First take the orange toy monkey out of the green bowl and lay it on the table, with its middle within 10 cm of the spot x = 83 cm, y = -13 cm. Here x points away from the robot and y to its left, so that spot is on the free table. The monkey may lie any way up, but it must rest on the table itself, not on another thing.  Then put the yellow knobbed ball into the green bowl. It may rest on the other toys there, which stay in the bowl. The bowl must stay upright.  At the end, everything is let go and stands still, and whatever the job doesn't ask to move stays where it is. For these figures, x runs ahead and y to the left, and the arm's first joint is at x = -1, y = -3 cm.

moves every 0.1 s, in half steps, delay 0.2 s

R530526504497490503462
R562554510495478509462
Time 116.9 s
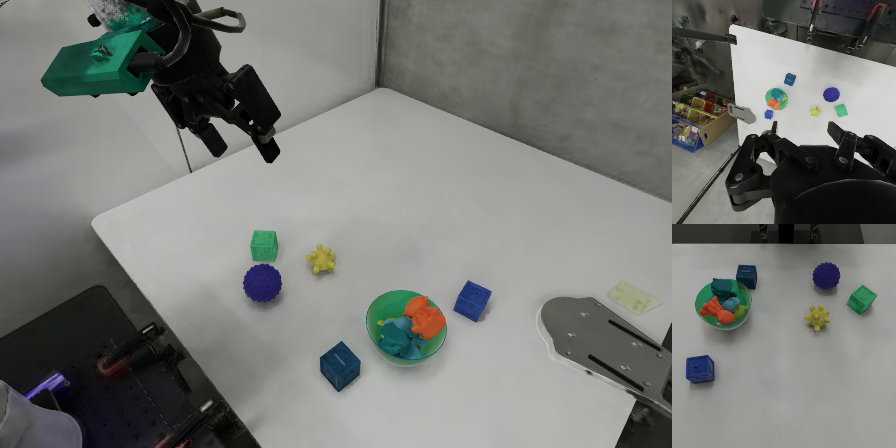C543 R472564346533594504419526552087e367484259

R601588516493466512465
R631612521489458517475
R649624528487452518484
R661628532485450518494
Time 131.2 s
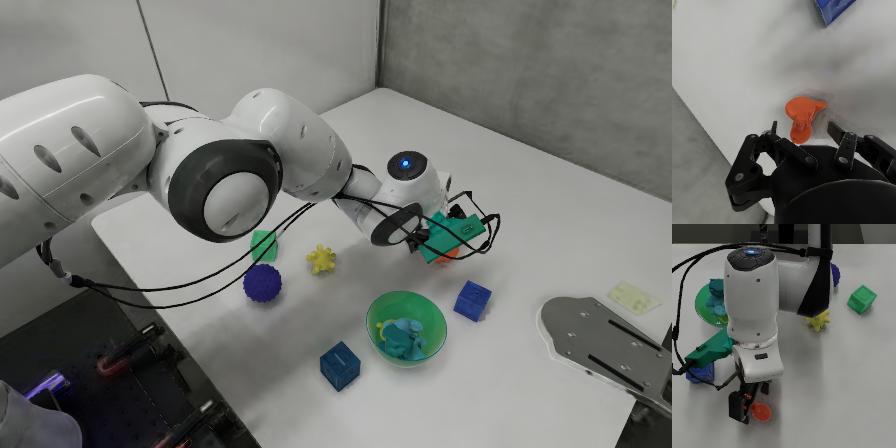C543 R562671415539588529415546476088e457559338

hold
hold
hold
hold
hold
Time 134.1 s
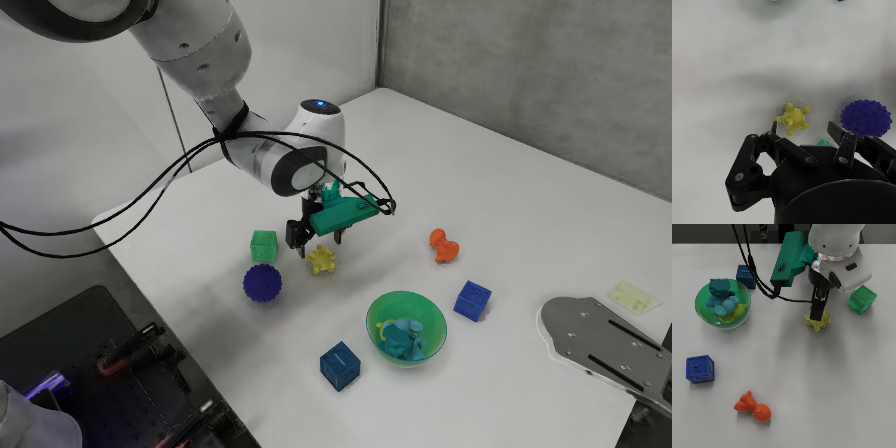C543 R488660398496600498414496450088e436511340

R519510521504502493500
R516510518502502494500
R513510516
R510508513
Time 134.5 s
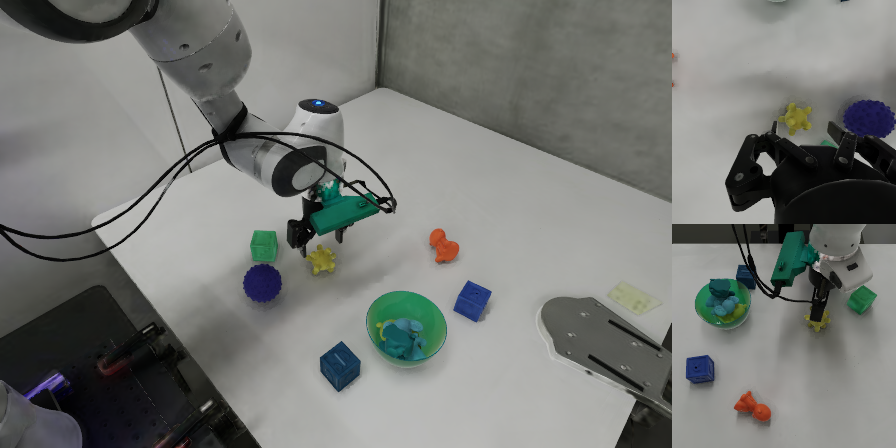C543 R489660399499600498414498450088e436511340

R508506509
R506502505
hold
hold
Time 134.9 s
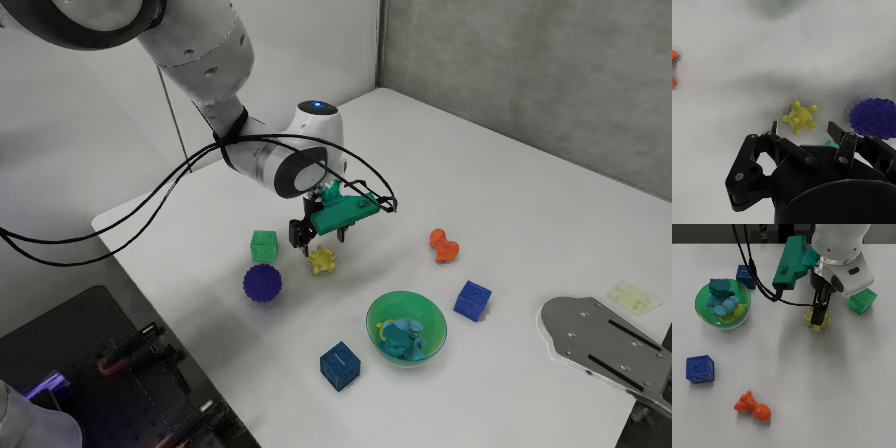C543 R490662401500600499413500450088e437513340

hold
R497498497
R497498497
R497498497
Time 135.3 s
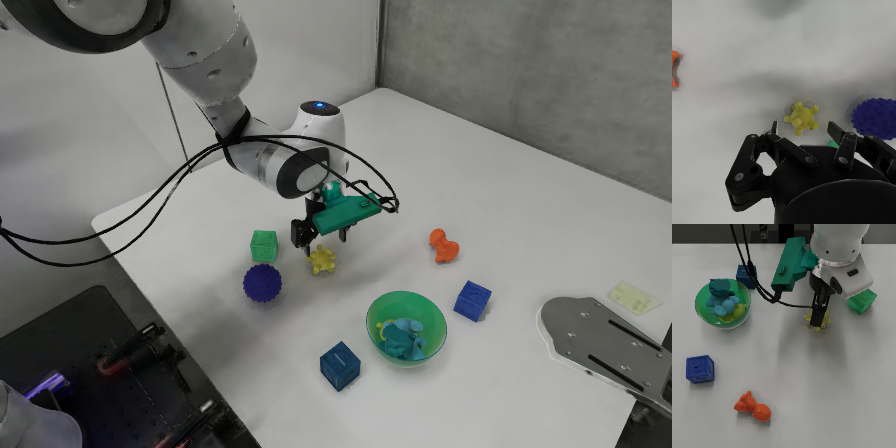C543 R491662401500600499413500451088e438513341

R497498497
R497498497
R497498497
R497498497
R496516499
R494532501
R494548501
R497560503
R505560509
R510558513
R513550513
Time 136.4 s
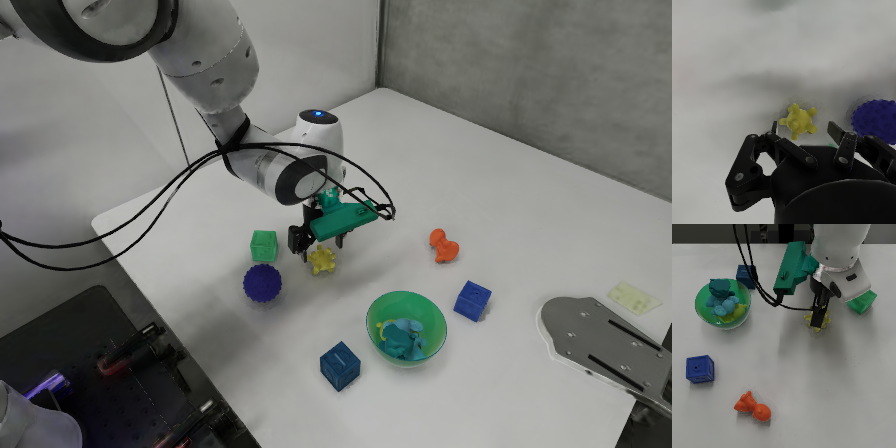C543 R489667400499600498413498450088e438516342

R513544513
R513530513
R511520512
R511510512
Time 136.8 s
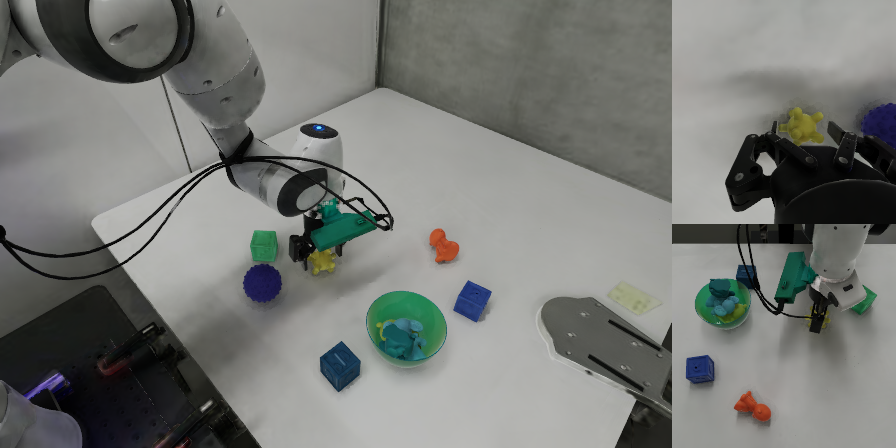C543 R489673400499600497413498450088e440521344

R509506510
R509504510
R509506508
R508506506
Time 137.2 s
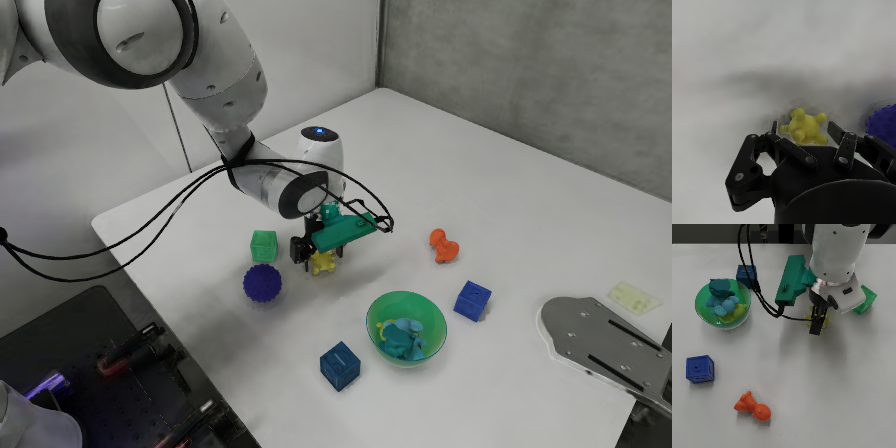C543 R489674401499600498414498450088e440522344

R505506504
R502504501
hold
hold
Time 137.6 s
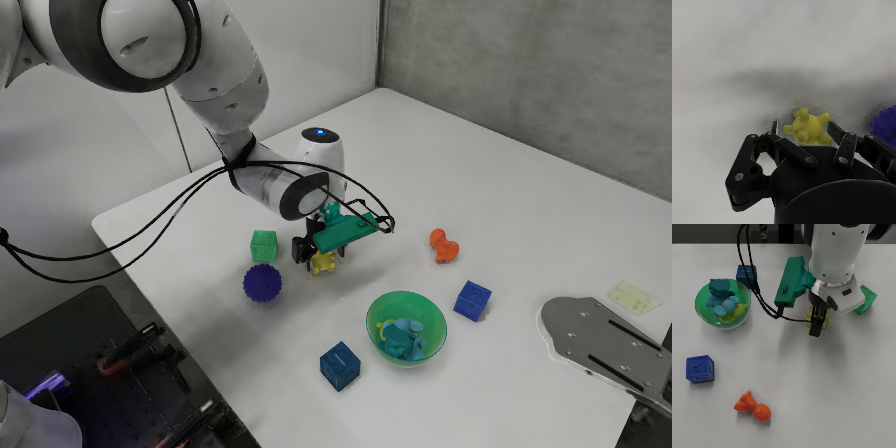C543 R490675401500600499413499450088e441523344

hold
hold
R500498500500500500460
R500498500500500500460
R500498500500500500460
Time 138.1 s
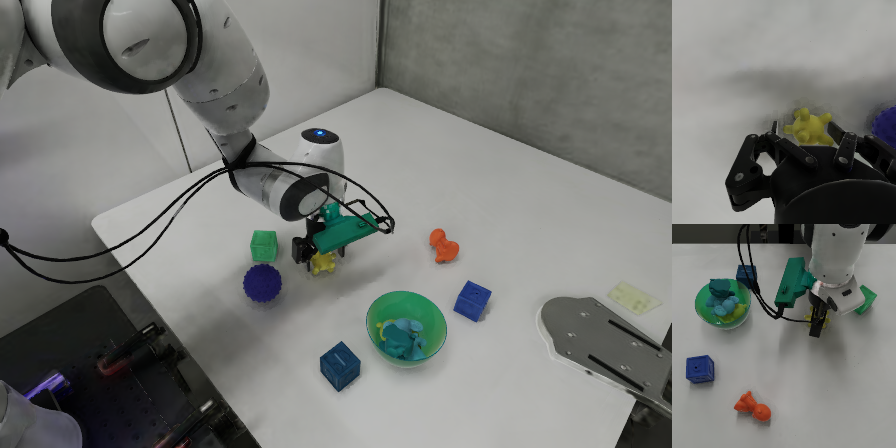C543 R490675402500600499413499450086e441523345

R498498499500500500460
R498498499500500500460
R497500497500500500460
R497500497500500500460
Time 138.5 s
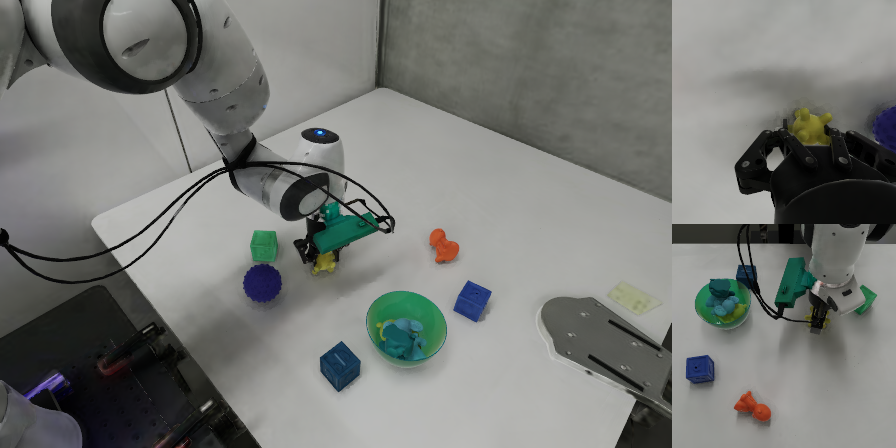C543 R490675402500600499413500450056e441523345

R497500497500500500460
R497500497500500500460
R497500497
R497500497
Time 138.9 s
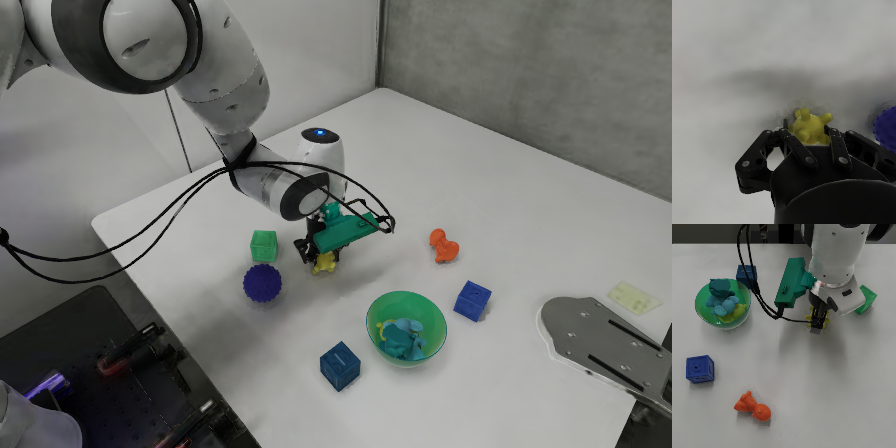C543 R490675402500600500413500450055e441523345

R497500497
R497500497
R497500497
R497500497
R497500497
R497500497
R498478496
R498456496
R505412488
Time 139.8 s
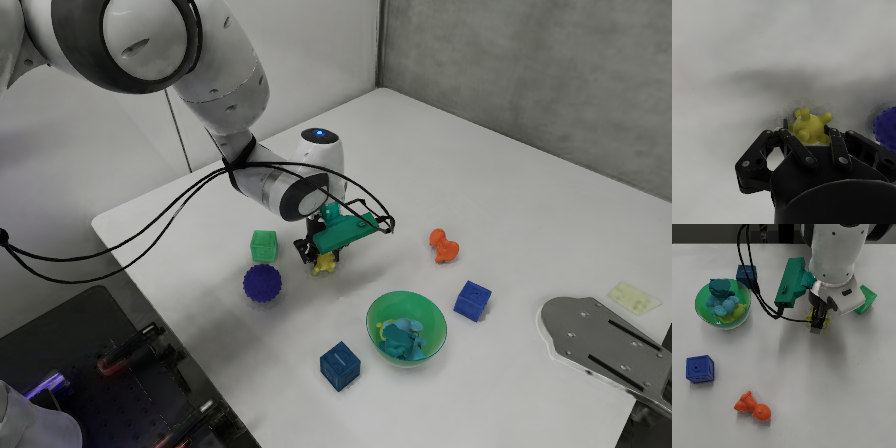C543 R490675402500600500413500450055e441523344

R513372485499504502490
R532340462499510502490
R548324439497516503490
R574344405496520502490
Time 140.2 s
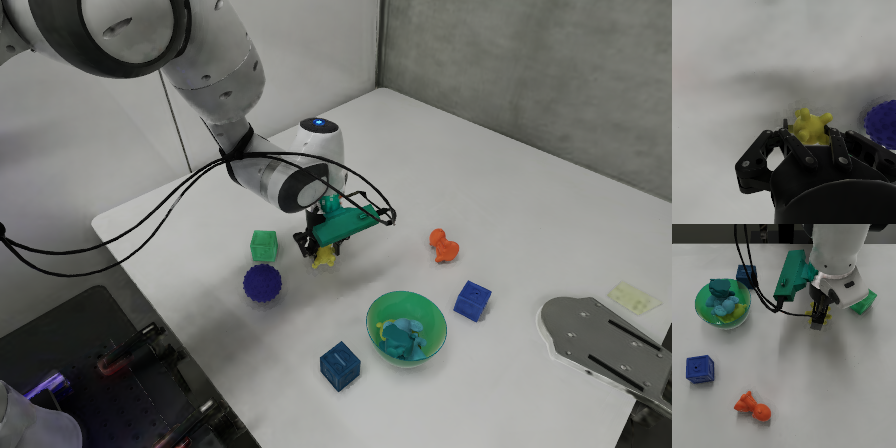C543 R491667402501600501413501451055e440517341

R590370382496522502490
R601414366497522500490
R608450361499520502490
R610476365497518503490
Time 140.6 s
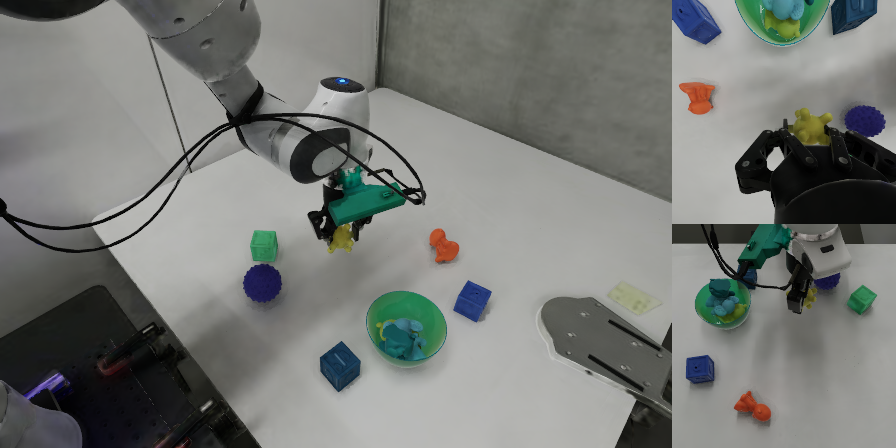C543 R503646391501600500408501461055e438504331

R610490371497516503490
R602496390499512504490
R595500410500508503490
R578510440
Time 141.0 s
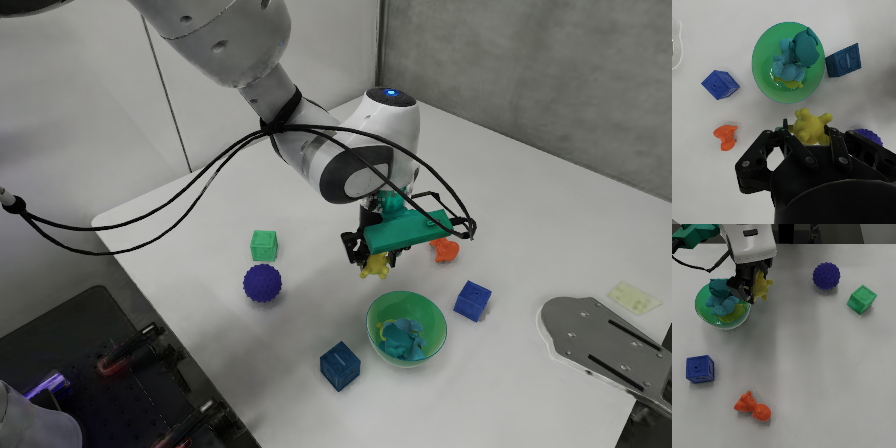C543 R519643369501600499404501472055e443501322

R565518463
R543518486
R530512504
R523504514
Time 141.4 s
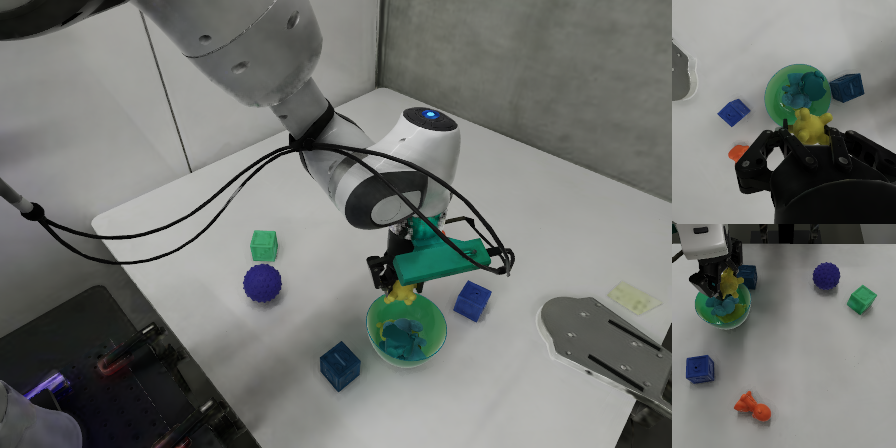C543 R528644356501600498403501476055e447502318

R521498515
R518496515
R517496514
R514498512
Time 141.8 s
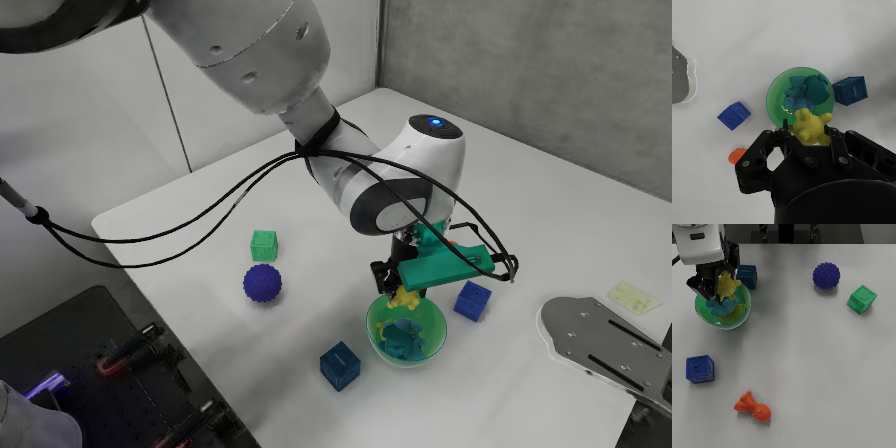C543 R529646356501600498403500475055e449504318

R509500508
R506502502
hold
hold
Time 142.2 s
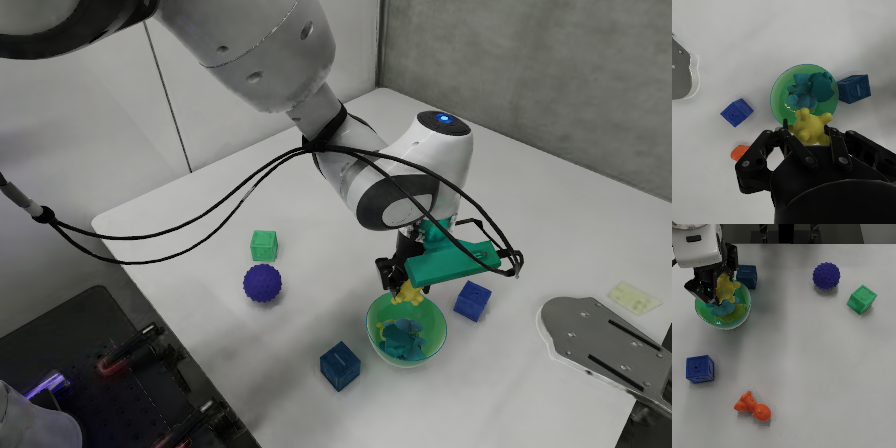C543 R531645358500600499403500474055e450505318

hold
hold
hold
hold
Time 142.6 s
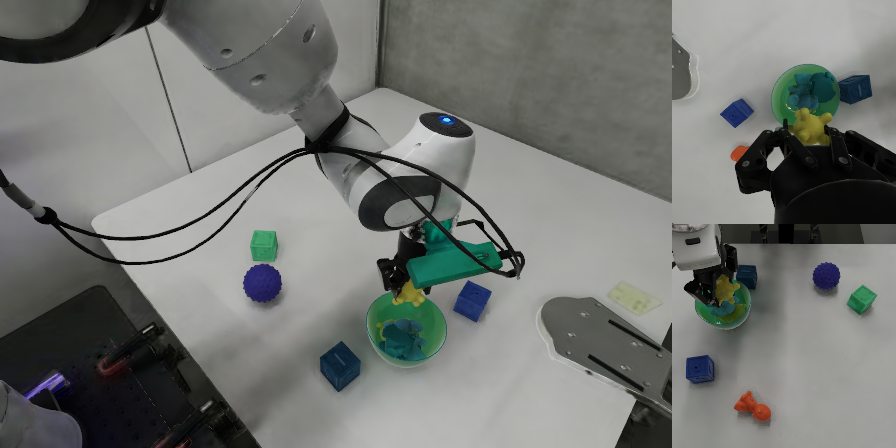C543 R532646358500600499403500474055e450506319

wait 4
R497514500
R496532499
R497548497
R498560499
R505560504
R509554508
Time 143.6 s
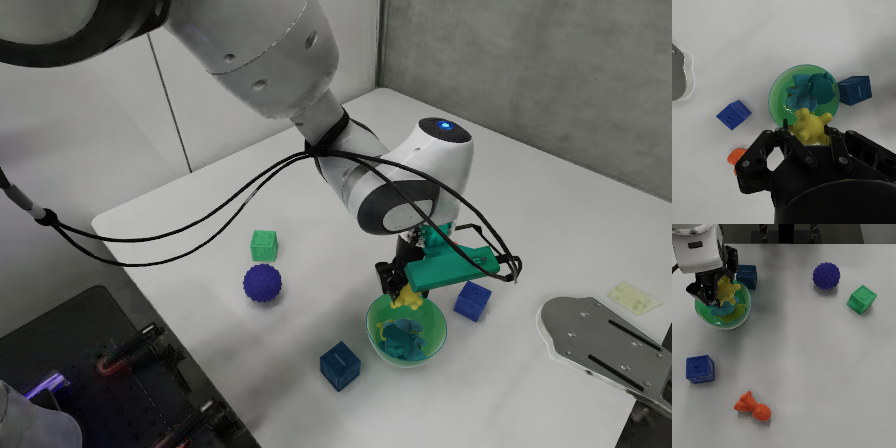C543 R530648357499600498403498474055e451507319

R512546510
R515538513
R514526514
R513518513
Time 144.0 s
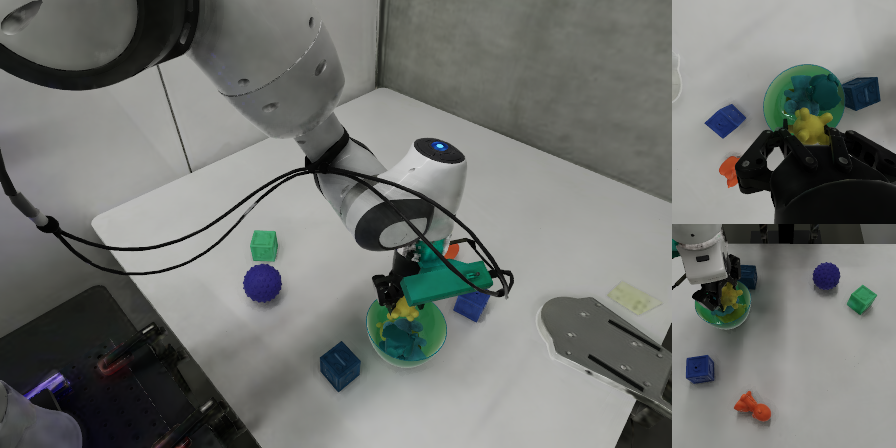C543 R530655356498600497403498474055e453510321

R513512513
R511508512
R511508512
R508508512
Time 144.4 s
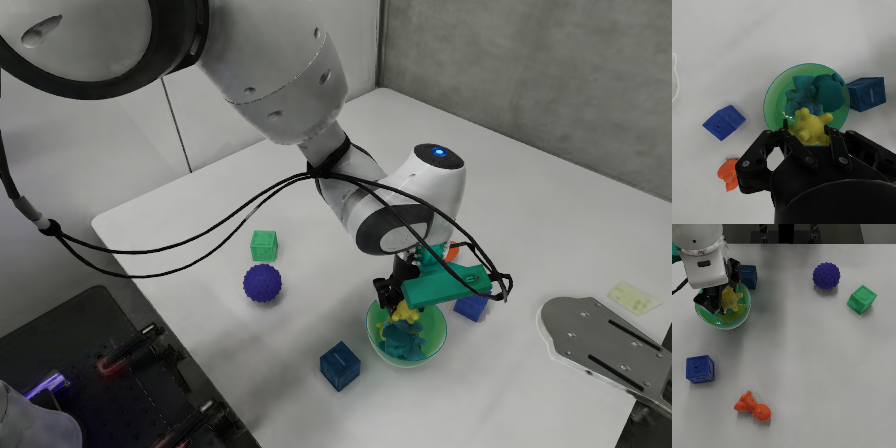C543 R530657356499600497403498474055e454512321

R508508509
R505508507
R504504501
hold
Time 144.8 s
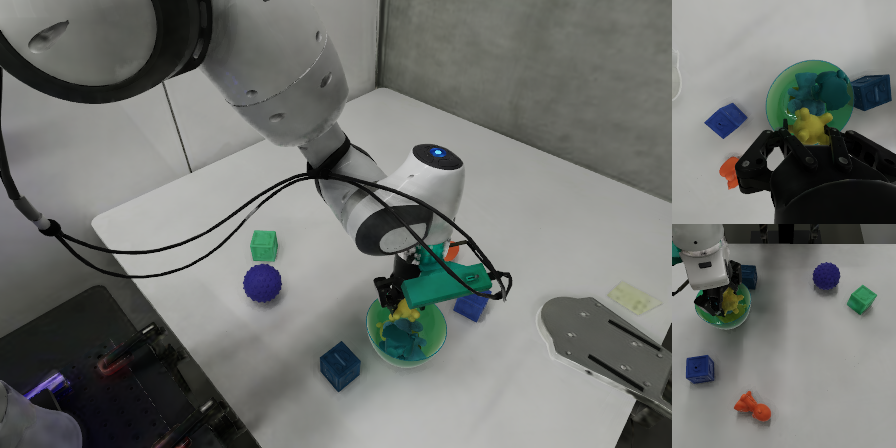C543 R531658357500600499403499474055e454513321

hold
hold
hold
hold
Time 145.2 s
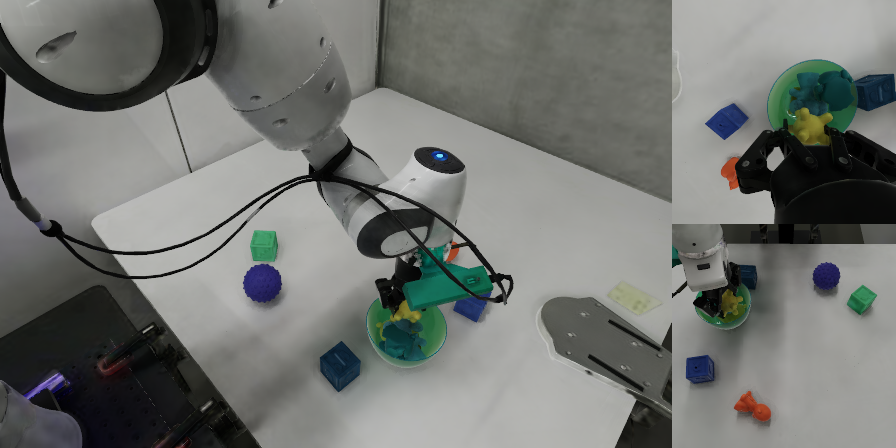C543 R532658357500600499403500474055e455513321

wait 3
R498498499500500500532
R498498499500500500532
R498498499500500500532
R498498499500500500525
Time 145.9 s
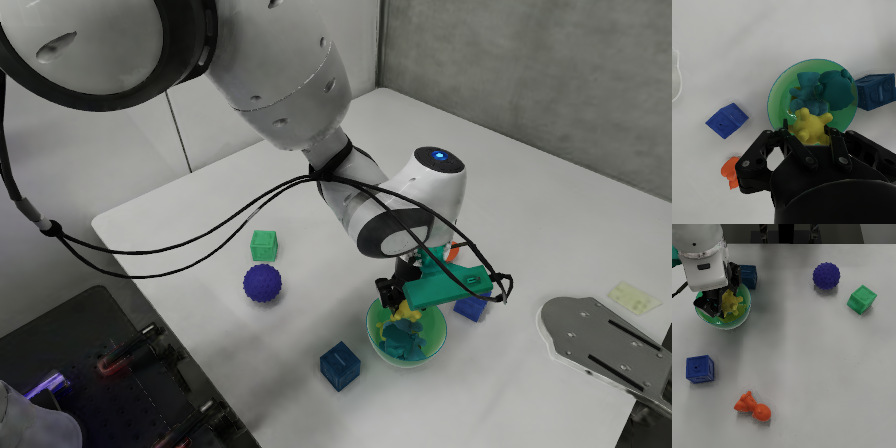C543 R532658357500600500403500474059e455513321

R498498499500500500516
R498498499500500500508
hold
hold
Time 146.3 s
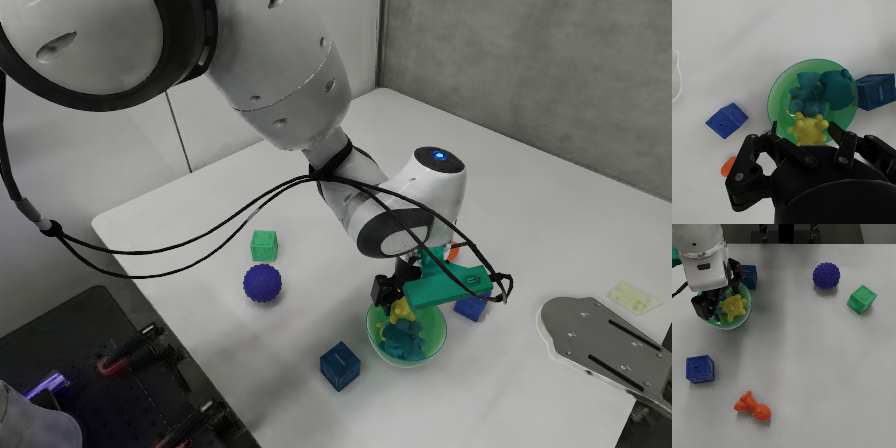C543 R532658357500600500403500474088e455513321

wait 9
R498474499
R497448497
R497408497
R493376496
R489358494
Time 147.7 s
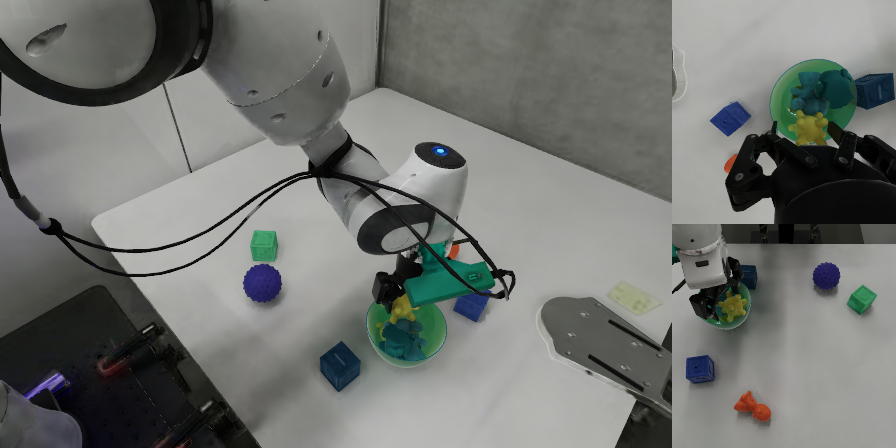C543 R532655358501600500403501474087e454511320

R488354490
R487374484
R486398483493500502500
R487440481493500502500
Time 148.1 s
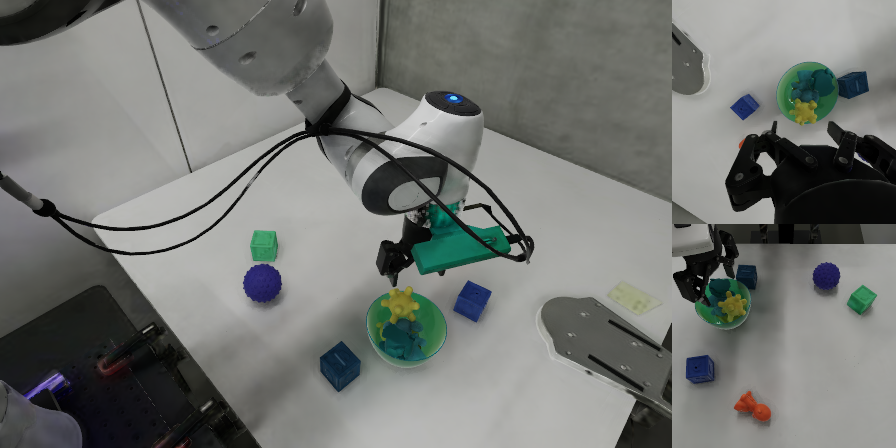C543 R533636360501600502403501474087e447501316

R490474484493502502500
R492496485493502502500
R495506488493502502500
R497506487493502502500
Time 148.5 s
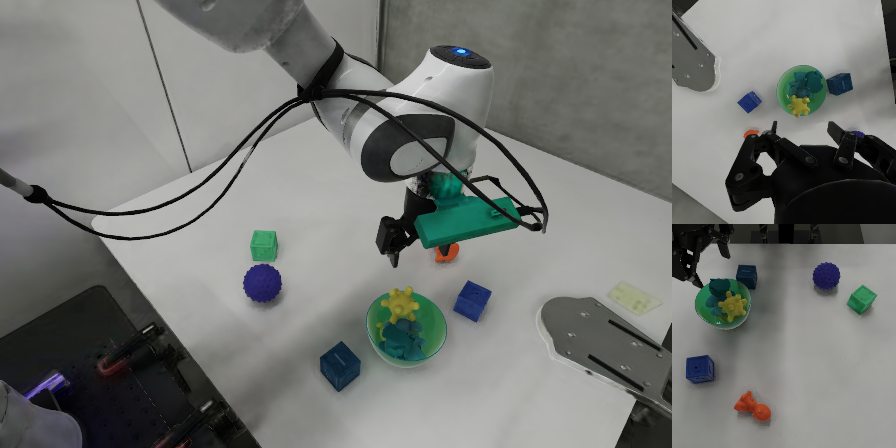C543 R532625359501600502404501473087e442495313

R501504490494502501500
R502504494494502501500
R503502497
hold
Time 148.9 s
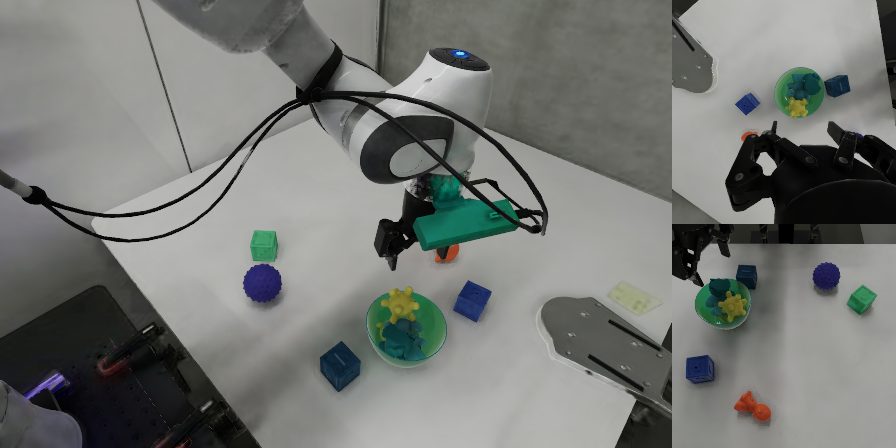C543 R531625357500600501404500473087e442495313

R503502503
R505500504
R505500504
R505500504
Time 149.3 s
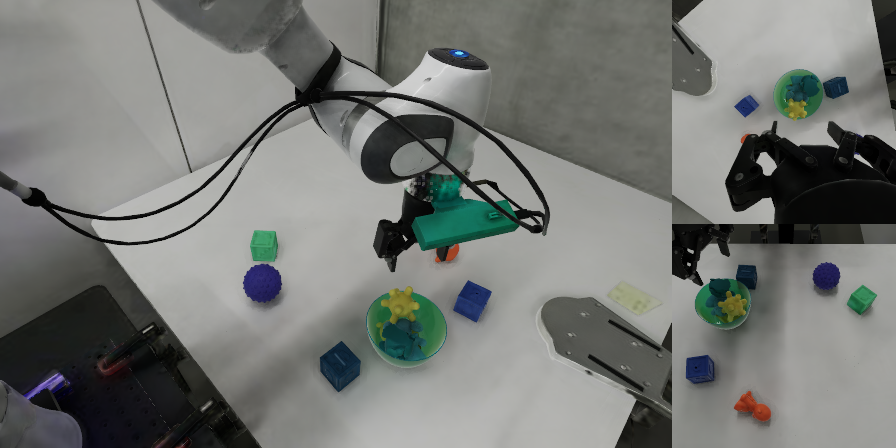C543 R531625357500600499403500474087e442495313

R505502504
R504502501
R504504501
R503504500
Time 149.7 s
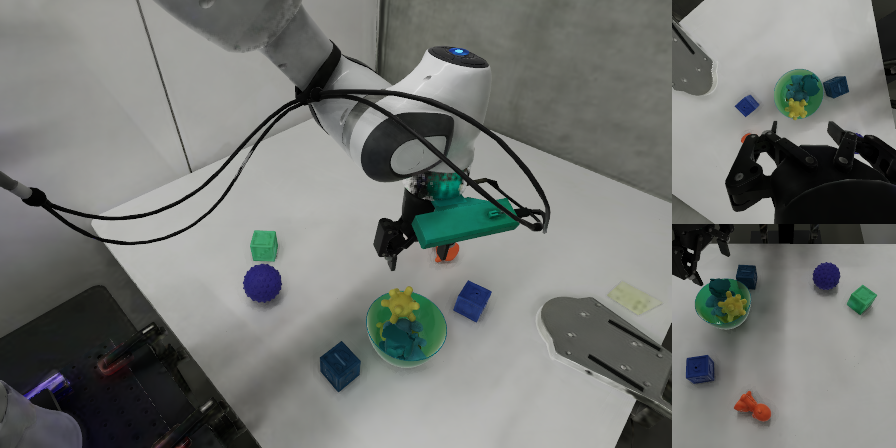C543 R531625357500600499403500474087e442495313

R502504501
hold
hold
hold
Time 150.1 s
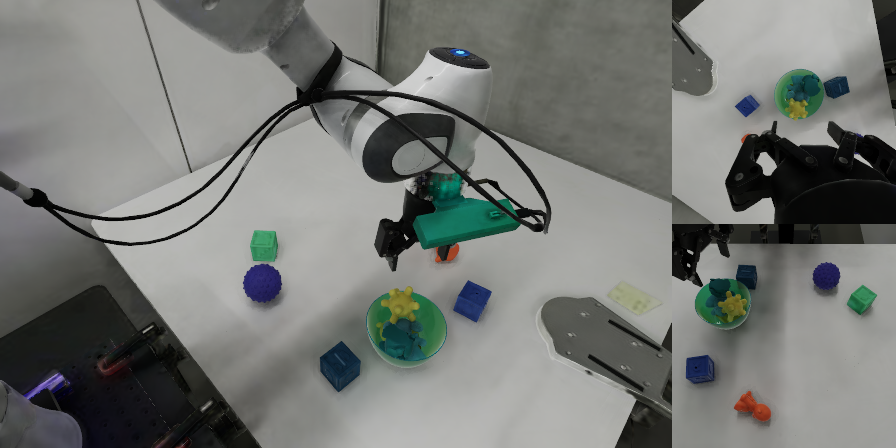C543 R531626357500600499403500474087e442495313

hold
hold
hold
hold
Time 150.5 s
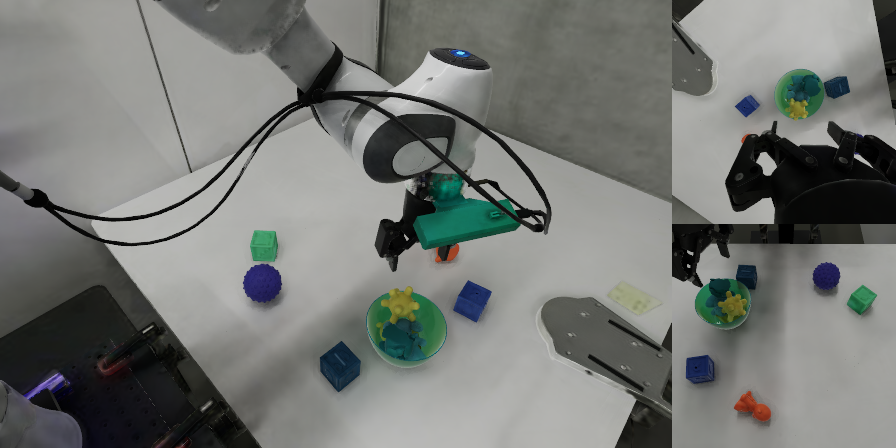C543 R532626357500600499403500474087e442496313

hold
hold
hold
hold
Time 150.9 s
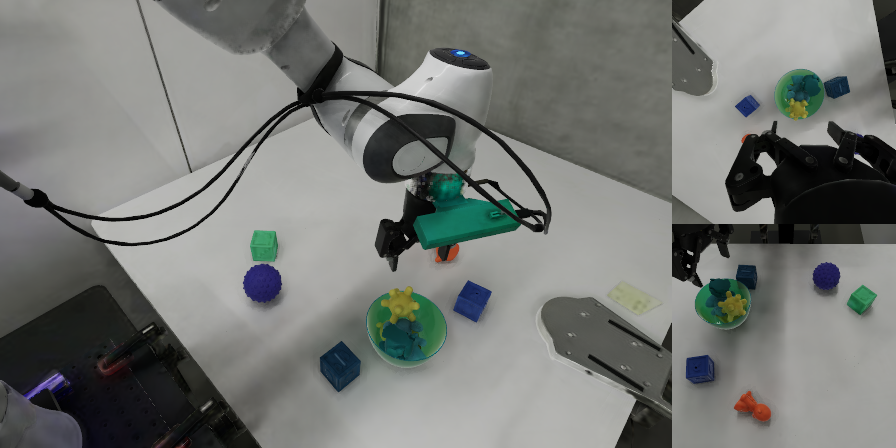C543 R532626357500600499403500474087e442496313

hold
hold
hold
hold
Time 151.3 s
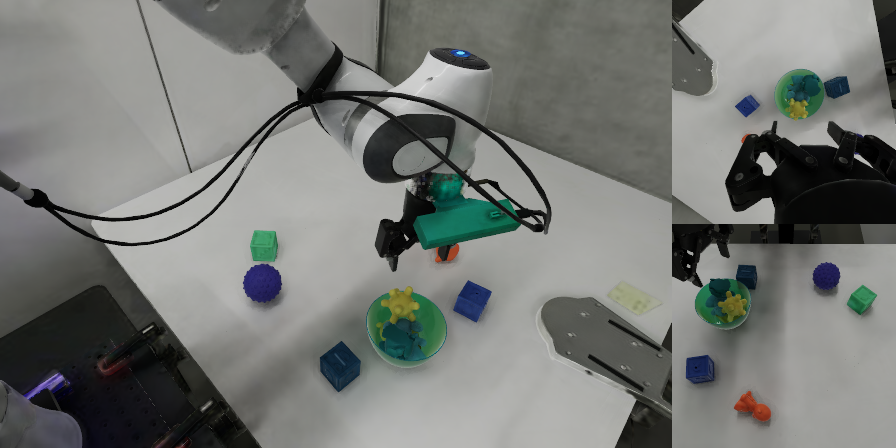C543 R532626357500600499403500474087e442496313

done
